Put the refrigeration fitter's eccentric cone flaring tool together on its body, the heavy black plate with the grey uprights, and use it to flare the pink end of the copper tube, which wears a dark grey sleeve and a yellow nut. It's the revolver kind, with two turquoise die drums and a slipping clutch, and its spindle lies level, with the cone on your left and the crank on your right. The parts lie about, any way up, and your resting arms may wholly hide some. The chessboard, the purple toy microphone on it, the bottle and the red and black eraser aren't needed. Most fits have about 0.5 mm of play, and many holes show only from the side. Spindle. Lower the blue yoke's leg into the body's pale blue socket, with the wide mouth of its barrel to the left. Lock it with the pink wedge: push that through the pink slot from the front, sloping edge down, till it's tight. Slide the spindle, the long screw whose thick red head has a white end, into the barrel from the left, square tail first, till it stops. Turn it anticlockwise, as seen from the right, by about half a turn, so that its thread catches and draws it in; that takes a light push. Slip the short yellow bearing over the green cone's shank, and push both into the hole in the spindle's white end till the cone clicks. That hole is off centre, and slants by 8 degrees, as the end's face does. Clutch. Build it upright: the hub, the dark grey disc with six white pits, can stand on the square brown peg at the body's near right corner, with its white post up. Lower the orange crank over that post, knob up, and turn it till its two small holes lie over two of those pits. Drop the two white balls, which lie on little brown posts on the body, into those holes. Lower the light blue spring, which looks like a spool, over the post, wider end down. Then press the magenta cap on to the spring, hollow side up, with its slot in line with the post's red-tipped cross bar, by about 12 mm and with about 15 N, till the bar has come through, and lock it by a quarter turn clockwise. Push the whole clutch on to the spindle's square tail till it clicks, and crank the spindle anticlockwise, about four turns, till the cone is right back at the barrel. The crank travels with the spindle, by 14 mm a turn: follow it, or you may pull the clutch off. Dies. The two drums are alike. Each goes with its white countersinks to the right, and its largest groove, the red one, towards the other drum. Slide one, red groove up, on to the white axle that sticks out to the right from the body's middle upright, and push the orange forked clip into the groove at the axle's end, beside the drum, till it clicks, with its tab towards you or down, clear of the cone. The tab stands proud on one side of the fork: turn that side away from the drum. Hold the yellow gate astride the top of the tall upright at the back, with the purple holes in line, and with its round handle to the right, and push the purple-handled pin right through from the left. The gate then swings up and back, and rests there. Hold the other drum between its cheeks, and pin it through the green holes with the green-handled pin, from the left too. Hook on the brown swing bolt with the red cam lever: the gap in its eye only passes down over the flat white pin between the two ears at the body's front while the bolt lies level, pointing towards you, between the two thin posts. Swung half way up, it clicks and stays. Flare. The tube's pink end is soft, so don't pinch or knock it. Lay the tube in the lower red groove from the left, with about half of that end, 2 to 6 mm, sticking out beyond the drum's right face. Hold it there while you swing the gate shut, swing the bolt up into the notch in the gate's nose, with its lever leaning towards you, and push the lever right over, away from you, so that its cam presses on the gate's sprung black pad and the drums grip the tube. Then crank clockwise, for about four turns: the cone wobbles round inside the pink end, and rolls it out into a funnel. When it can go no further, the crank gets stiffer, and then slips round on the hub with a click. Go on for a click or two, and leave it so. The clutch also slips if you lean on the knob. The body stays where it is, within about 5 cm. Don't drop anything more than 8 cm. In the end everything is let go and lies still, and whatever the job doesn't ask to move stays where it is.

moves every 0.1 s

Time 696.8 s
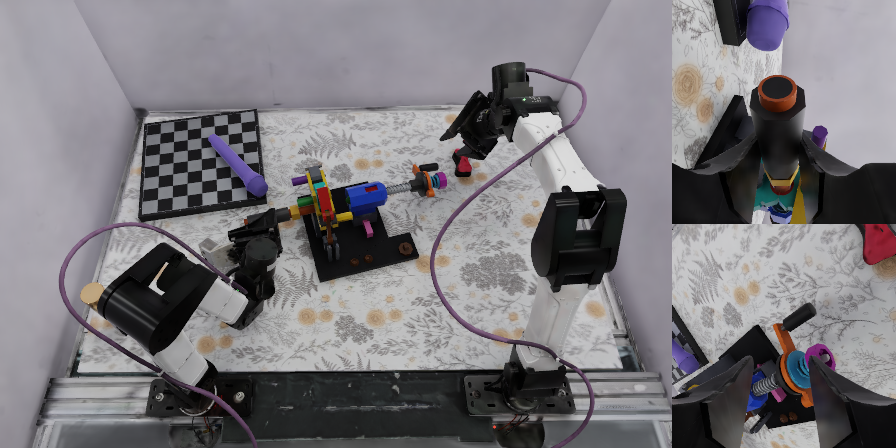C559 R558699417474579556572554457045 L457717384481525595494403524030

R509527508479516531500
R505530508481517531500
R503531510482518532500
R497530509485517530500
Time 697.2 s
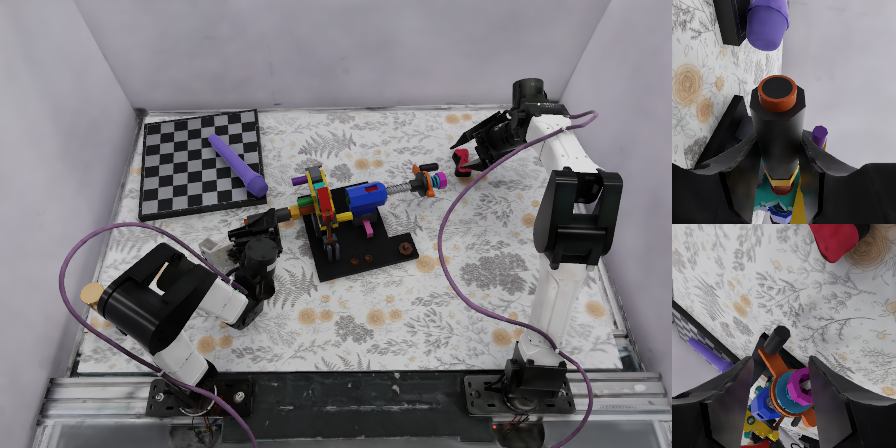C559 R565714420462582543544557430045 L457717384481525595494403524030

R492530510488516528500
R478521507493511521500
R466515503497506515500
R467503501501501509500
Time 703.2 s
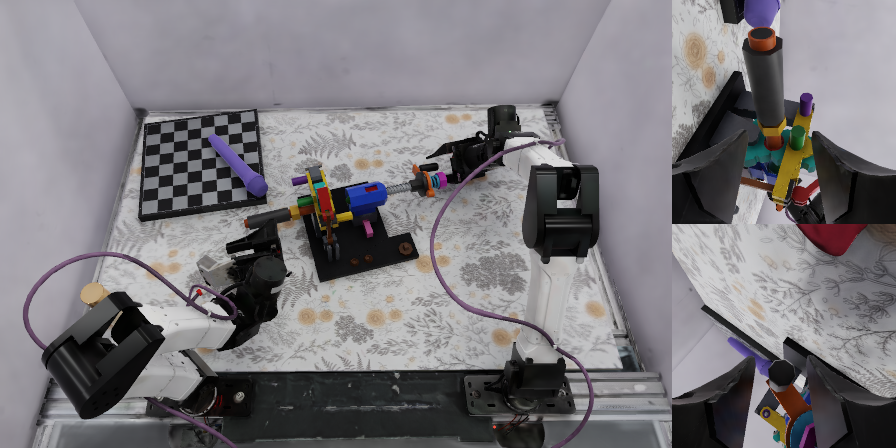C559 R551726422450575543520558421042 L460711370480525595495403524055

R499501500499499500466
R500501500499499500466
R500500500499500500476
R500497500500500500489
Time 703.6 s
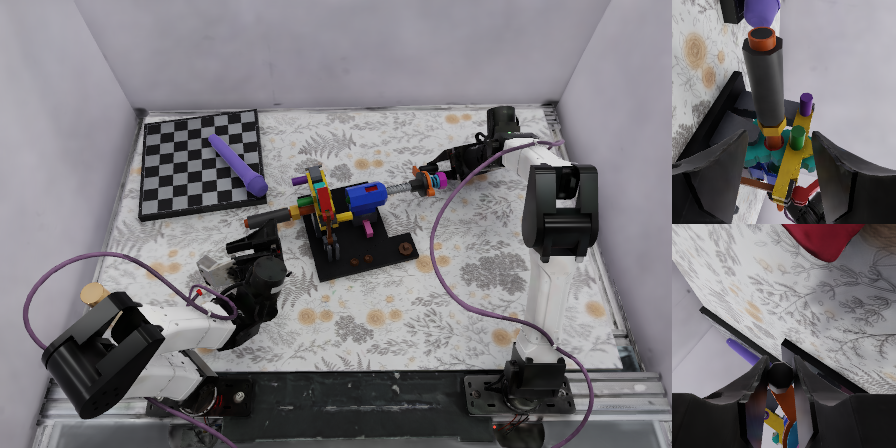C559 R551727422450576543520558421019 L460711370480525595495403524055

R499497500500499500489
R500496501500500500489
R503507497
R506517495
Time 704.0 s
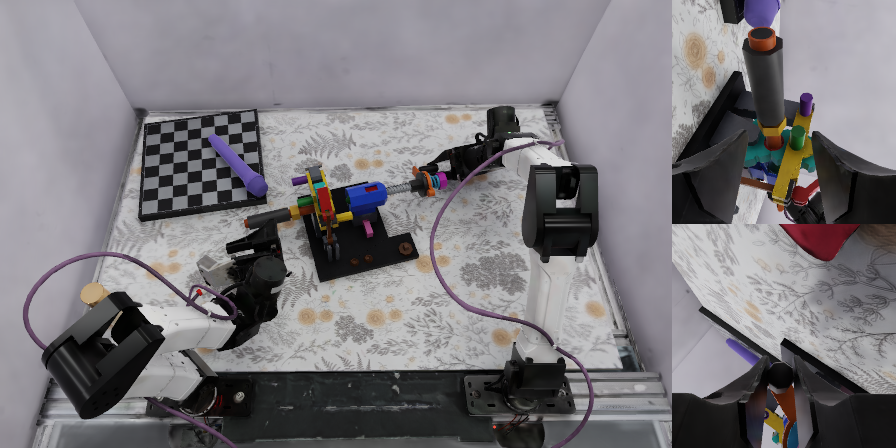C559 R551727422450576542520557420019 L460711370480525595495403524055

R510527478
R511535460
R515523445
R518504441503500498490
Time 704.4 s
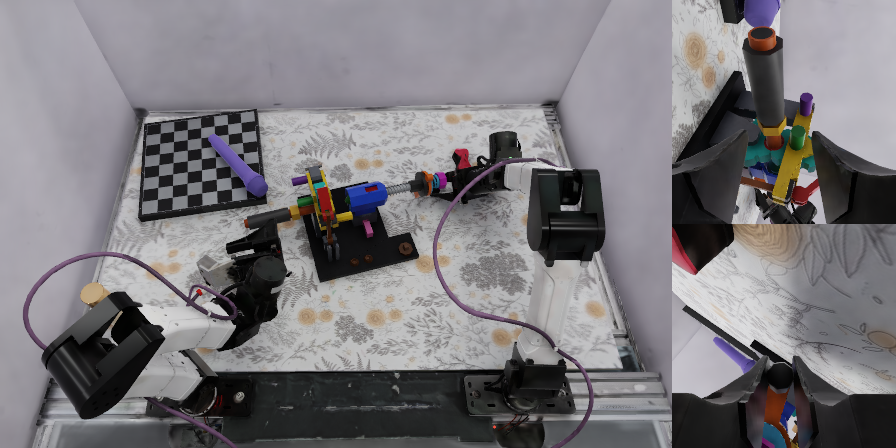C559 R553736410448575541518556419019 L460711370480525595495403524055

R517481444503500497490
R516466448503499497490
R512450463503499497490
R508439473503499498490
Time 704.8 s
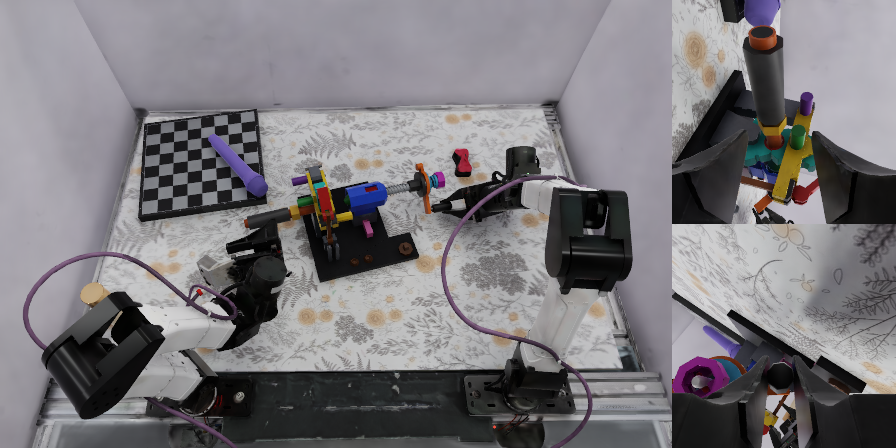C559 R557728395450576541519556419019 L460711370480525595495403524055

R501435492503499499490
R495433506
R489439528
R485447540
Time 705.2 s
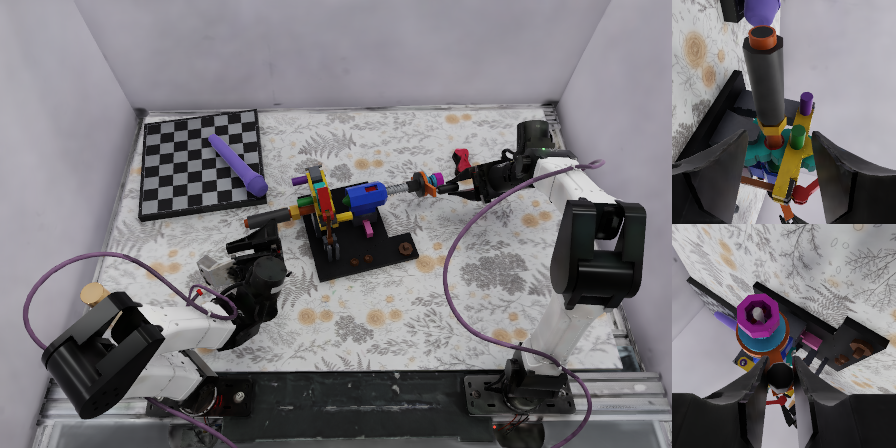C559 R556709399451576543521558421019 L460711370480525595495403524055

R482469551
R482493553497501501490
R483513551497502502490
R483524548
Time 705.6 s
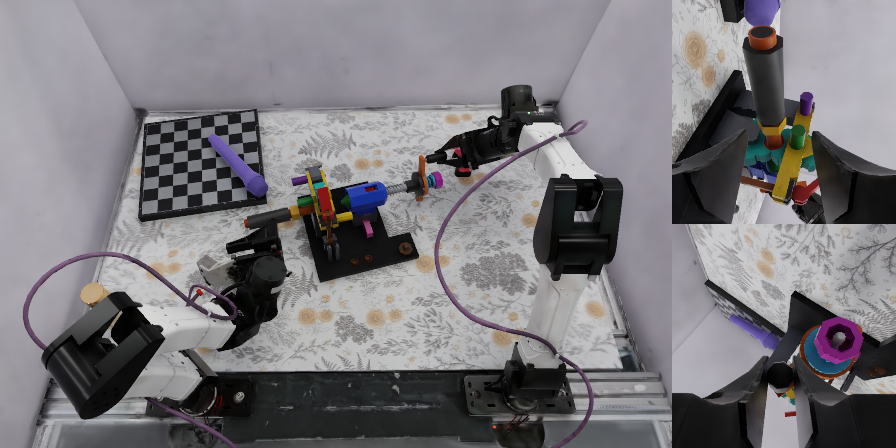C559 R551708416450576541522557421019 L460711370480525595495403524055

R487541536
R490551527
R496558509
R503563494502502499490
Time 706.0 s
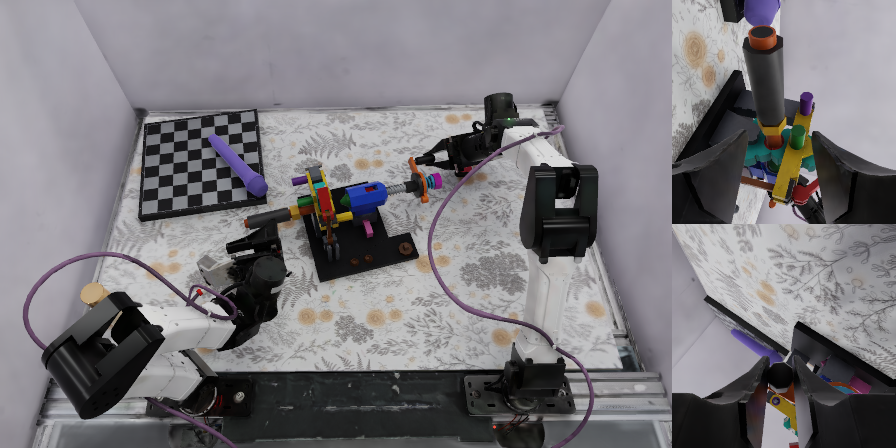C559 R548722422449575541520557420019 L460711370480525595495403524055

R509557473502502499490
R513549459
R514524449503500498490
R518497451508500497490
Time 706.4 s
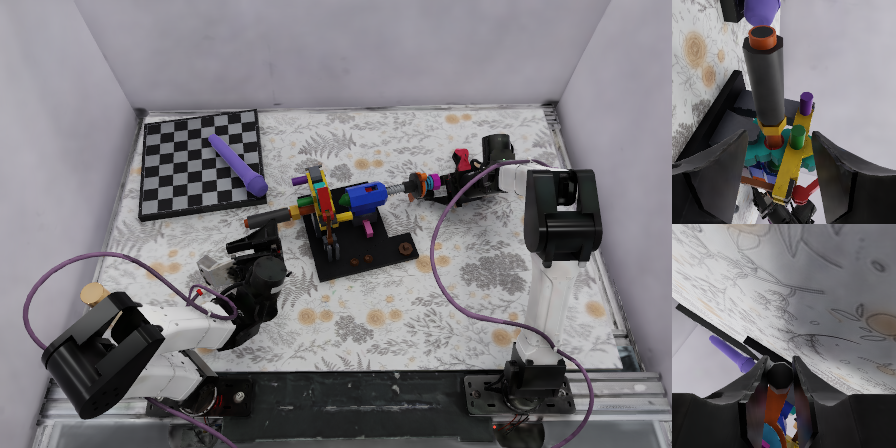C559 R549737408447576538518554418019 L460711370480525595495403524055

R518480450507500496490
R517467452506500496490
R513452463505499497490
R510441473504499497490
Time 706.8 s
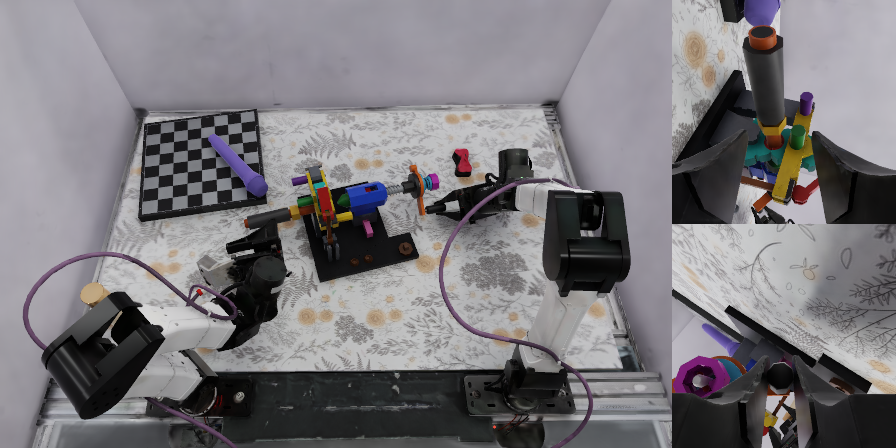C559 R553728395450576541519556420019 L460711370480525595495403524055

R502436491502499498490
R496434505
R489440525
R486447538
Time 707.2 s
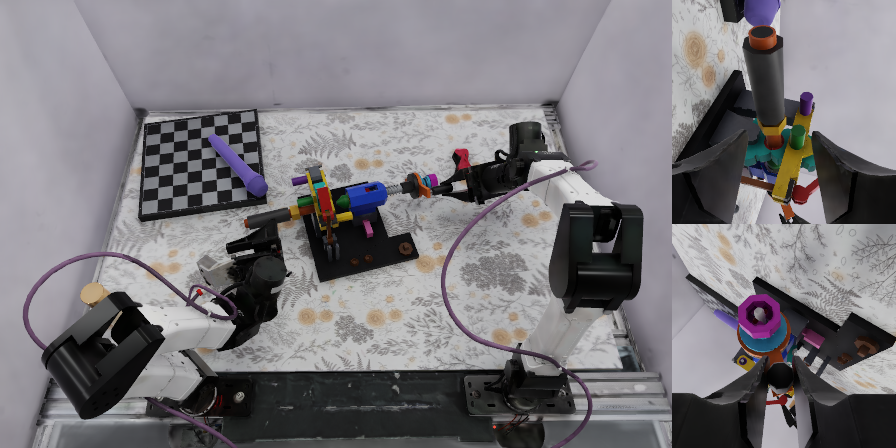C559 R553709398451576543521558421019 L460711370480525595495403524055

R483469548
R482491552
R483511550498501502490
R483523549
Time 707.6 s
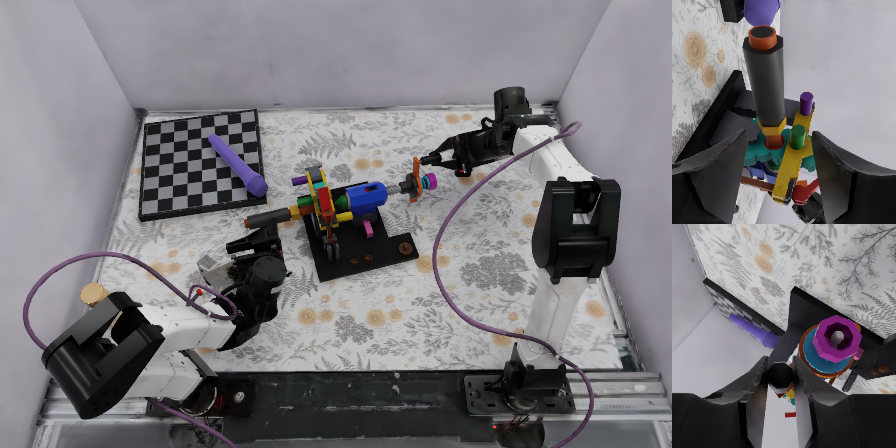C559 R549707413450576541522557421019 L460711370480525595495403524055

R487539535
R490550524
R496548510
R500545499
